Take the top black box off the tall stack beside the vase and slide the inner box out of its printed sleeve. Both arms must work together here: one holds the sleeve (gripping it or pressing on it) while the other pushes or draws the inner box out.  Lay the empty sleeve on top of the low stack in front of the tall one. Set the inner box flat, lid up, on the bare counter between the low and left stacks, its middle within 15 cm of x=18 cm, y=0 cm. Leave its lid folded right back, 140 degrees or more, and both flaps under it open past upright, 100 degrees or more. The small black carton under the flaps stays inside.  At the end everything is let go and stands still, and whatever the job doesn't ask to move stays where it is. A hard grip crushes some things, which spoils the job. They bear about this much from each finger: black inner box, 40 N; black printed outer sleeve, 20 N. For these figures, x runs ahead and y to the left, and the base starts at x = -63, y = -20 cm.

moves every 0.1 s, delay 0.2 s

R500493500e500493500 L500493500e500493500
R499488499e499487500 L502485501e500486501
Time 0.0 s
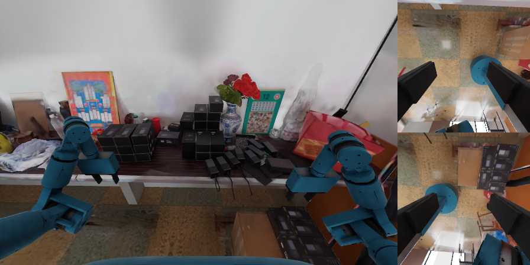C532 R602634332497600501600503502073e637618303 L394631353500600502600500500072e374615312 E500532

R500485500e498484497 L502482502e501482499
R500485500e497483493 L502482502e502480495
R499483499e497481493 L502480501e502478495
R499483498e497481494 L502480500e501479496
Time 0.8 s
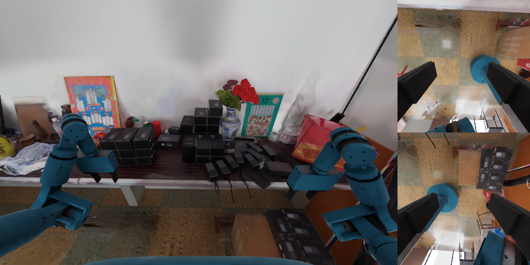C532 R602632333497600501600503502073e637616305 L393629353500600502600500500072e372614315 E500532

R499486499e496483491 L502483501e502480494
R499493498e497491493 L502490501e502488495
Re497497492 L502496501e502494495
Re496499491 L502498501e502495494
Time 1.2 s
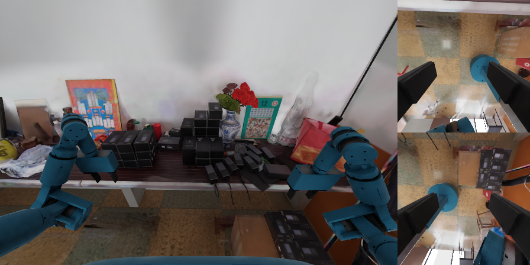C533 R603634326497600501600503502073e638618298 L394631346500600502600500500072e374616308 E500532

Re496499491 L502498501e502496494
Re497499491 L502498501e503496494
Re497498491 L503498501e503496494
Re497498491 L502499501e502496494
Re497498491 Le502496493
Re497498491 Le502496493
hold
R496499504501502502460 L504498503501499499460
R492497508503503503460 L508496506502499497460
R483494516507506506460e509492500 L518492514505498494460e493491503
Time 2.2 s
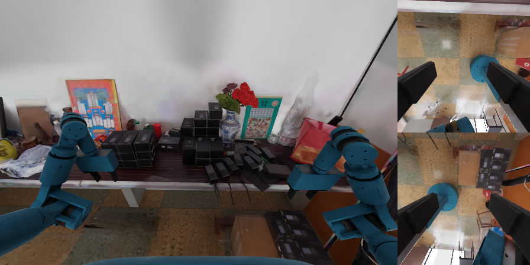C533 R602633326497600501600503502067e638617298 L395630347501600502600499499066e373615308 E500532

R475491523509509510473e507492501 L526489520507496492461e493488505
R469488531512513512488 L533485526509495490475
R460486538514516515495 L541481532511494488490
R457485540515516516500 L545480534511494487500
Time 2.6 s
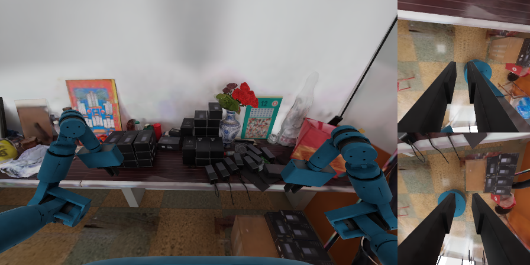C533 R594631334486598513598515491022e639617298 L404627354510599511599489504010e373613309 E500532

R457485540516516516500 L546480535511494486500
R456486539516515517500 L546481535511493486500
R456486539515515517500e465525493 L545481534511493487500
R457486539515516516500e460526491 L545480534512494487500
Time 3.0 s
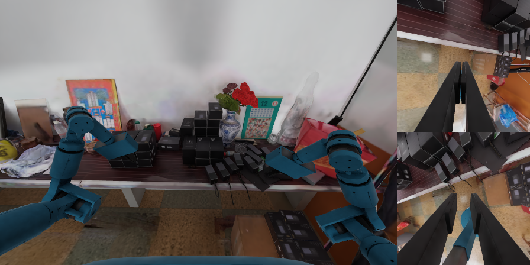C533 R578625350472588537589539475019e632621299 L420620367525593527596472509002e381612312 E500532

R455486539515516517500 L546480534512494486500
R455487538515516516500 L546482533511493486500
R455487538515516516500 L546482533511494487500
R455487538515515516500 L546481533511494487500
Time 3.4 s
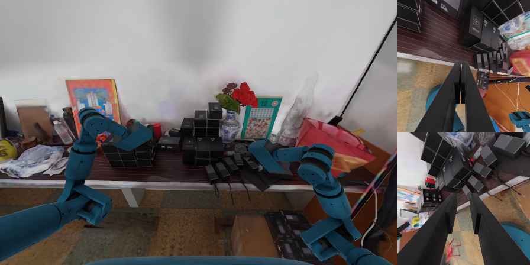C533 R558616370464564568565569469019e615632295 L441610384541577549585448512001e393615313 E500532

R456488538515515516500 L545481534511494486500
R455488538515516516500e448514481 L546482533511494486500
R455488538515516516500 L546482533511493486500
R456488537515515516500 L545482532511494487500e518504496
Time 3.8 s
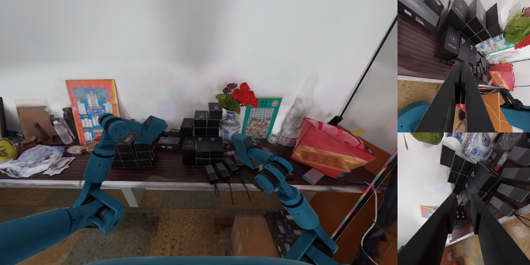C533 R542610386469540587542587475019e599640289 L458602397548560563573432509001e404619311 E500532

R456488536514515516500e455489501 L545483532510494487500e513501498
R462490531512513513500e469481513 L536486528509495490500
R470489527511511509500 L532488521507496492500
R480492518507507506500 L521492514505497494500e503497502
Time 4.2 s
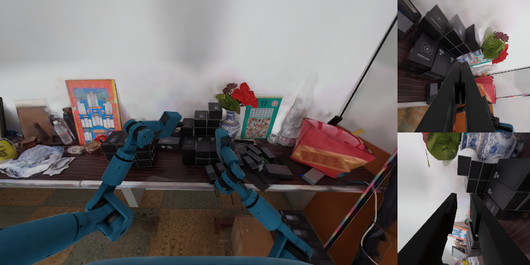C533 R522604404488510599509599491019e576639285 L479593414551536578555417502001e415621309 E500532

R486495510504504503500e496483516 L514495508503499496500e489496506
R494497505502502502500e505489513 L504500505
R499497502
hold
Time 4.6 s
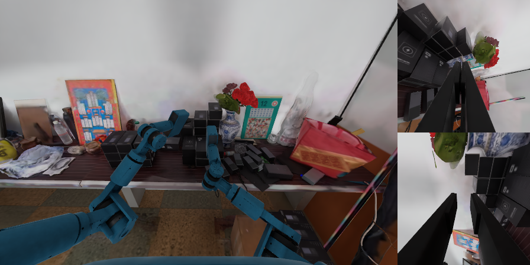C533 R515601411497500600500600500019e569633290 L487591419551527582549413499001e418620309 E500532

hold
B505499498
B510499498
B515499497
B518498497
B519498497
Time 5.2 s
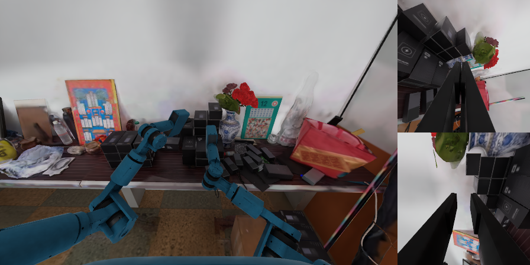C533 R514601412497499600500600501019e570632292 L487591420551527582548412499001e418620310 E500532

B519497497
B519497497
B519497497
B519498497
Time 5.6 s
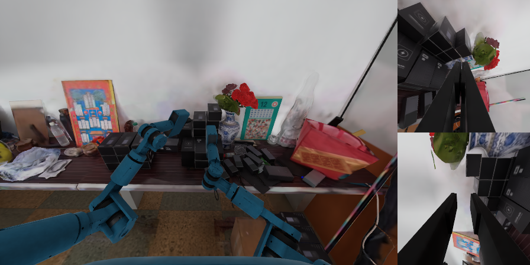C533 R516602420497500600500600500019e571632300 L489591428551527582548412498001e419621318 E500532

B519498497
B519498497
B519498497
B519497497
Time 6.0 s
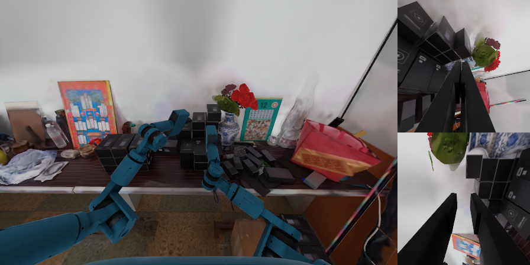C532 R514598419497500600500600500019e569628299 L487587427551527582548412498001e417617317 E500532

B519497497
B519497497
B519498497
B519498497
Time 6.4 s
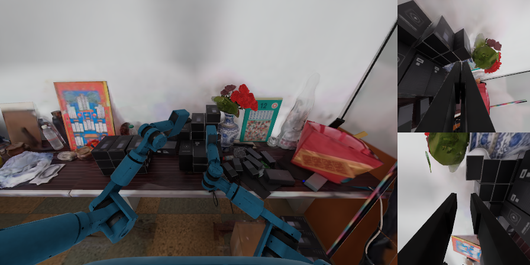C532 R516599419498500600500600500019e571630299 L489589427551527582548412498001e418618317 E500532

B519498497
B519497497
B519497497
B519497497
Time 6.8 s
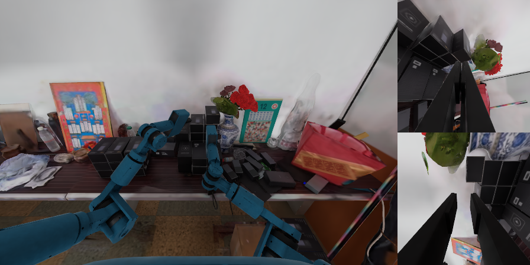C532 R517601418497500600500600500019e572632299 L490591427551527582548412498001e420620316 E500532

B519498497
B519498497
B519498497
B519498497
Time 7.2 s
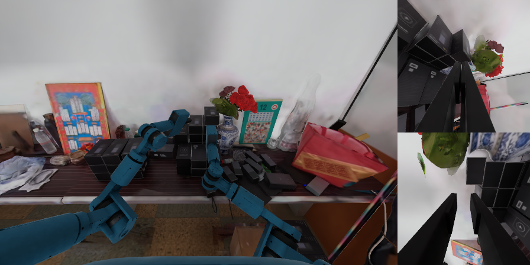C532 R513598417497500600500600500019e569629298 L486588426551527582548412498001e417617315 E500532

B519497497
B519497497
B519497497
B519498496
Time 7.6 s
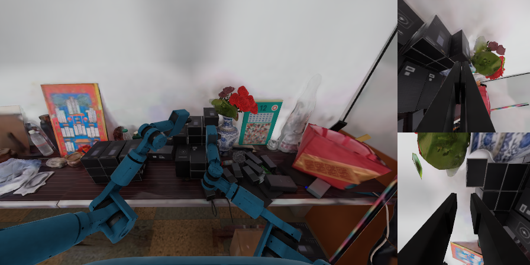C532 R514598418496500600500600500019e570629299 L486588426550527582548412499001e417618315 E500532

B519498497
B519498497
B519498497
B519497497
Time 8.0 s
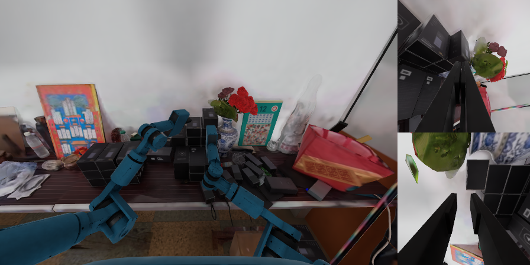C532 R511599418497500600500600500019e567630298 L484589426550527582548412499001e415619315 E500532

B519497497
B519497497
B519497497
B519498497
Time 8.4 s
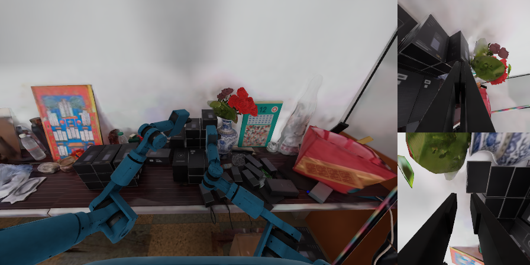C532 R514597421497500600500600500019e569628301 L487587429551527582548412498001e417617319 E500532

B519498497
B519498497
B519498497
B519497497
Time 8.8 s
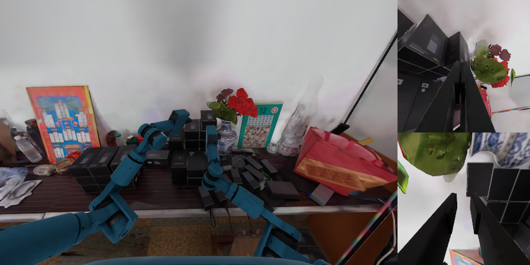C533 R513603416497500600500600500019e568633296 L486592424551527582548412498001e416622314 E500532

B519497496
B519497496
B519498497
B515498498
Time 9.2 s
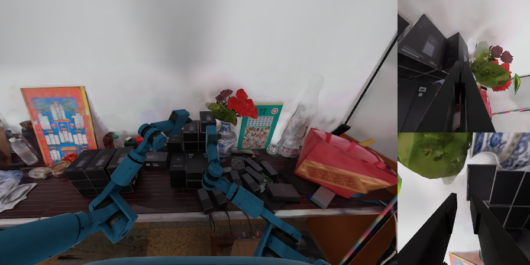C533 R512595415498500600500600500019e567625295 L486584423551527582548412498001e415614314 E500532

B510499499
B505499499
hold
hold
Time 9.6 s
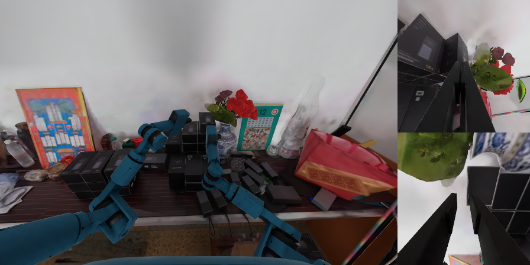C532 R512600418498500600500600500019e567631298 L485590426551527582548412498001e415620317 E500532

hold
R500500502 L503500504
R500500504 L506501508
R500501509e512490514 L514502517e497484511
R500501514500499499500e515486519 L521502525500499500500e500476515
R501499518 L525502532
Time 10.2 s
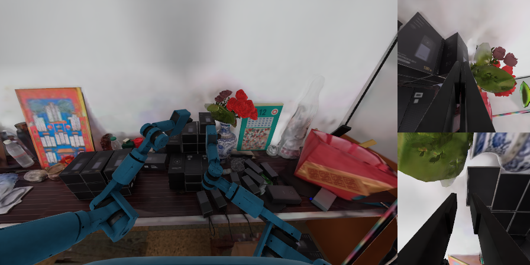C532 R512601419498500600500600500019e568630299 L488591429551527582548412498001e416617318 E500532

R501501520 L530503537500499501500
R500501521e506483516 L525507530
R500501521500499500500e507481517 L519510522e508474510
R501498517 L511511513e498483508
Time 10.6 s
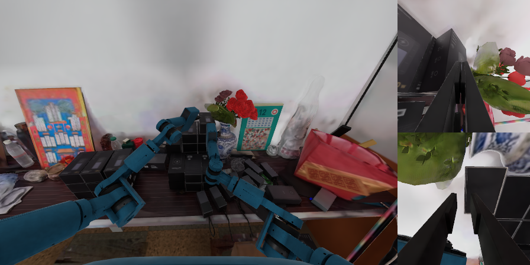C532 R513602427497500600501600500019e571625305 L499593442550527582549413498001e421606323 E500532

R501499513 L503510507
R500499507 L501506503
L500502501
hold
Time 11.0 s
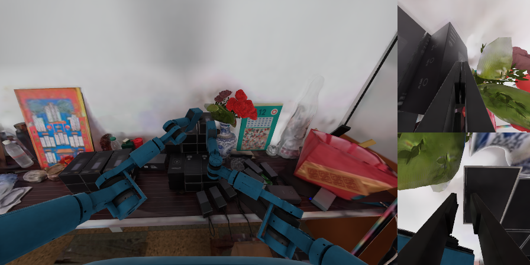C532 R513602433496500600501600500019e572620310 L502597448550527582549413499001e423600326 E500532

hold
R499499500 L500502499
R498499500 L500503499
R497499501 L499506499500499500500
R497499502 L499507499
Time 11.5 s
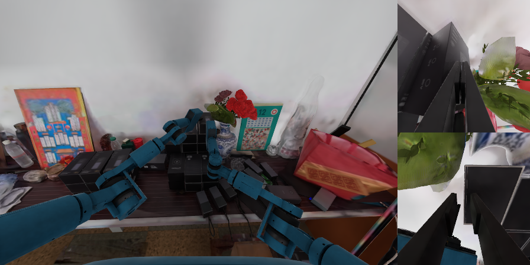C532 R513602434496500600501600500019e572619310 L502598448550527582549413499001e423600326 E500532

R497499502e502492506 L500506499e488499504
R498499501501500501500e503492506 L500505499e486496506
R500498501 L498503500
hold
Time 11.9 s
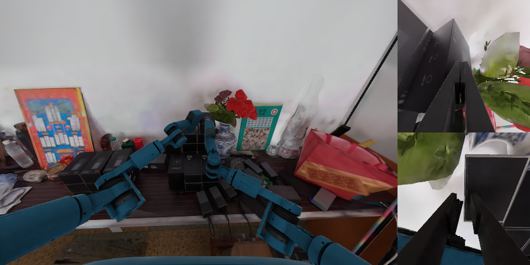C532 R511602434496500600501600500019e571618311 L503599447550526583547412499001e422601325 E500532

L499500500500500500505
L499500500500500500505
L500501501
hold
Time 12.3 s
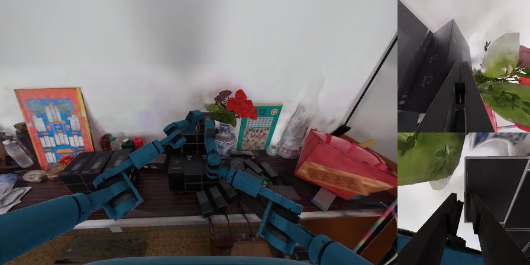C532 R511602434496499600500600501019e572617312 L503600447550526583548412499001e420600326 E500532

R500500502
R499500505 L499500500
R499500507499500499500 L500501500
R499499509
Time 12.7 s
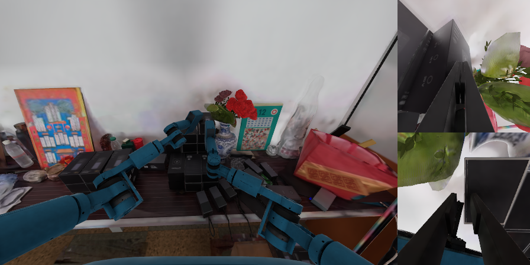C532 R511602435496499600500600501019e571617312 L503600447550526583548413498001e420600326 E500532

R499499509 Le491495504
R500499509 Le489494505
R500499507e500489506
R500499505e501490506
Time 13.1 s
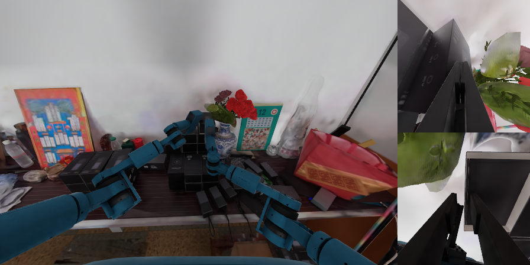C532 R511602439496500600501600500019e570614313 L503600447550526583548412499001e419599327 E500532

R500498503
hold
hold
hold
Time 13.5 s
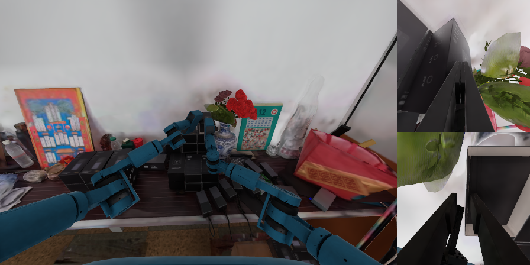C532 R511602440496500600501600500019e570611315 L503600447550526583548412499001e418599327 E500532

R500500500500500500487 L498499498
R500500500500500500487 L497496497
L496492496
L494489494
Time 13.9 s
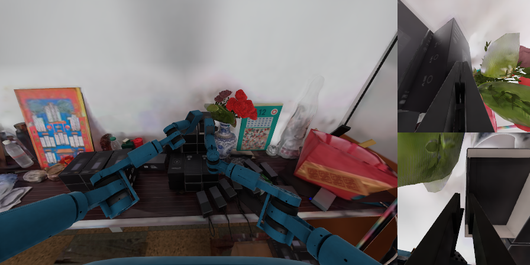C532 R511602440496500600501600500007e570611315 L502600447549526583548412499001e417599328 E500532

L494491495
L496494497e489496503
L498497499e492496503
L499498500
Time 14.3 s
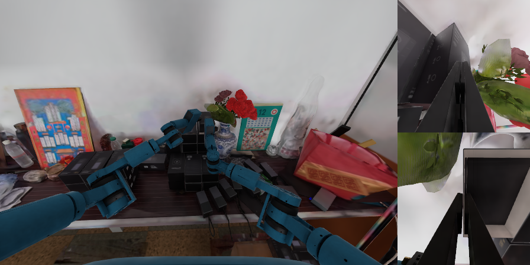C532 R511602440496500600501600500002e570611315 L500598445549527583548413500001e414599328 E500532

R500499500 L498498498
R500498500501500500500 L496496496
R499497499502500500500 L492494493500501500500
R499497498503501500500 L489492490501502500500
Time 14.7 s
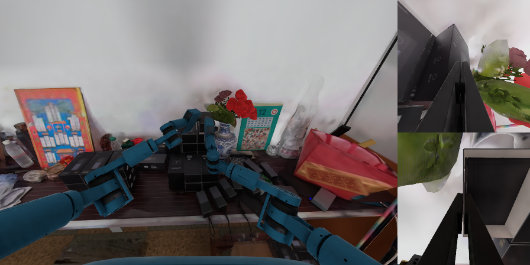C532 R511602440496500600501600500002e570611315 L499596444549527583549413499001e412599329 E500532

R499497498e502496503 L487492489
R498496498503500500500e504496503 L486492488500502501500
R498494498503500500500 L486492488500503501540
R498496496502500500500 L485494488501502501540e483508497
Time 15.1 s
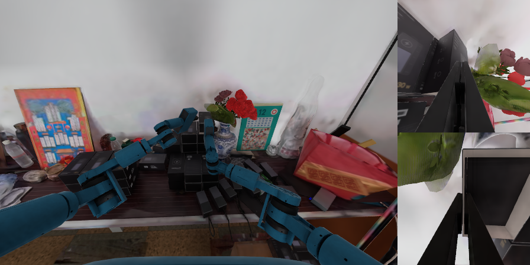C532 R511602440497498600501600503002e570611315 L495594441550526582548412498001e406600329 E500532

R496495492 L482495485501502501540e480512495
R493495489502500500500 L479498482501503500526
R492494487 L475498481501504501510
R492494486 L474499480501505502500
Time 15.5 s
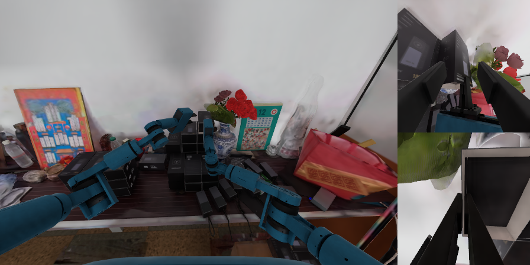C532 R510600438497494600501600506002e570611315 L489591434554526580550413495049e395602328 E500532

R492494487 L477497483501504501500e473507492
R493496490 L480499486501503501500e481509492
R496497493 L488499489
R498498496 L491499494
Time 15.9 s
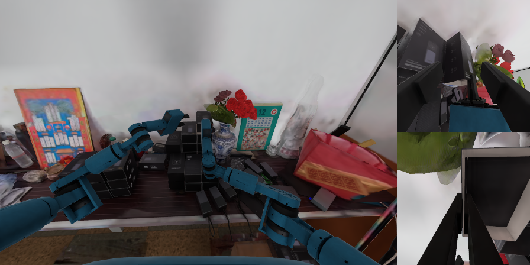C532 R506598432497493600501600507002e570613314 L479590426558526577551414491054e383605325 E500532

R499498498 L496499497
hold
hold
hold
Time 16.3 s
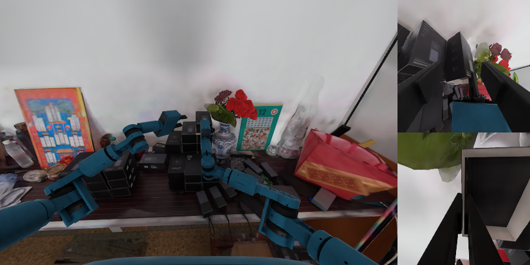C532 R505597431497493600501600507002e569613313 L476590424559526577551415490054e379606324 E500532

R498499496501499500500 L498499500
R497499493 L496500500
R494500485500497500500 L490499499
R490500478500495500500 L486499499
R487501468500494500500 L480499499501499501500
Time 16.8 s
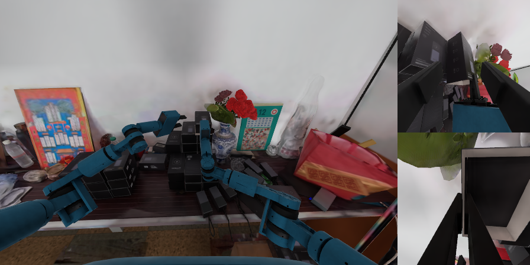C532 R504597428495492600500600508002e570615313 L475590424559526576551415490054e378606324 E500532

R485501461500493500500 L476499499
R481501454500492501500 L471499498
R479501448500491501500e512514492 L468498498501499501500e478503490
R477501446500490500500e512512493 L466499499e479504489
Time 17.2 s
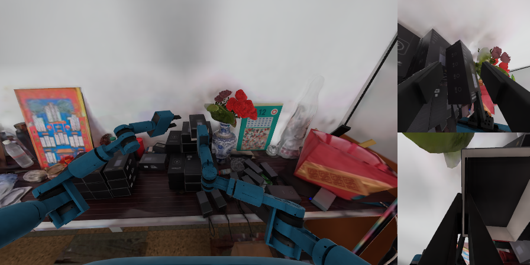C532 R499596416487492599500600508002e576619311 L469589424558526577552415490054e373605322 E500532

R477501446500490499500 L466500498501499501500
R475505446499489500500 L467500498502498501500
R473509447499487500500 L470502498
R469519454500484500500e513509493 L479507499502497500500
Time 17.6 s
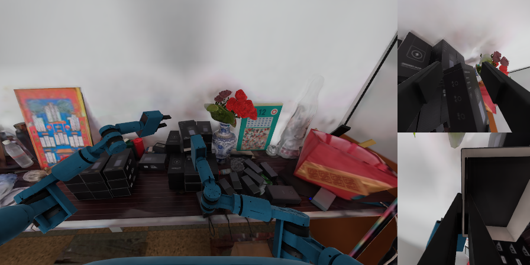C532 R490596394473492596499600508002e580626307 L455589423557526578553416490054e364605317 E500532

R466528460499482500500e517506497 L485510500504495499500e501523487
R466534466499482498500 L492513499504496498500
R465535468499481499500 L494516499504496499500
R466537470499480499500 L494516499504495499500
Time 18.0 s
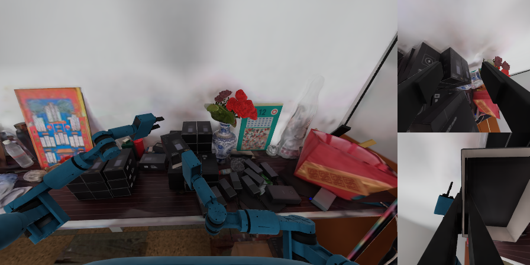C532 R474605372448493585497600506002e586631303 L444592423552521583554416488054e359612311 E500532

R466538470499481498500 L495517498504495498500
R472543476499484497500 L490527487503496499500
R477546481498486497500 L486539476502496500500
R487544491498491497500 L482548466500497501500
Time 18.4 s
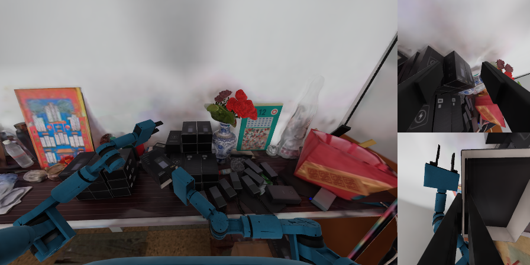C532 R459621358426496567497600504002e590633301 L442599421547515587553416486054e363624303 E500532

R495541499498496496500 L480552460498498502500
R498540501498497496500 L478553458
R498539501498497497500 L479554457499499502500
R499538501498498497500 L479553458499498502500e497526437
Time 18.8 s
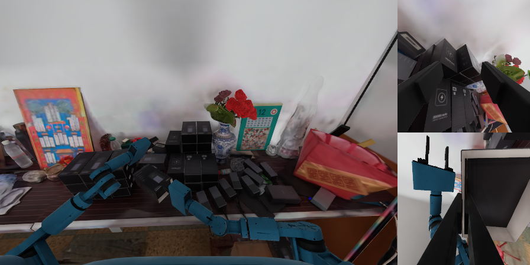C532 R454639355418501557502600500002e591635299 L434617407543515589554417488054e362639284 E500532

R499537501498498496500 L480551459498498502500
R498532500498497497500 L482545464
R498527501499498498500 L485539469499499501500
R498521501500499498500 L487531476499499502500
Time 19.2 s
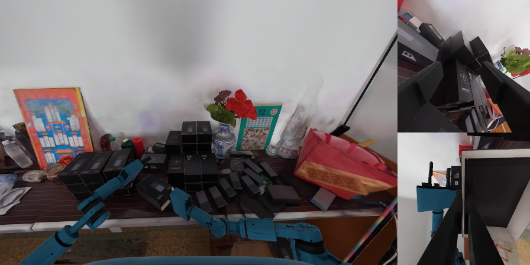C532 R453656355416508554507600496002e589635299 L426638390541517590557418490054e360649260 E500532

R499516500500499498500 L489526481498499502500
R499512500 L491522486497500501500
R499510500 L492521488496500501500
R499508500 L491520490496500502500
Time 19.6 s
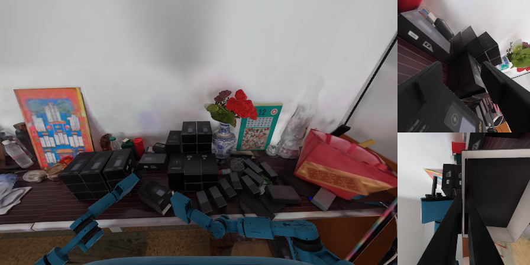C532 R453665355416510552509599495002e587634300 L421650380540520590559420492054e359651245 E500532

R500508500 L491519490496500502500
R500508500 L492519491496500502500
R500508500 L492519491496501502500
R500506500 L494514493497501502500e487492498
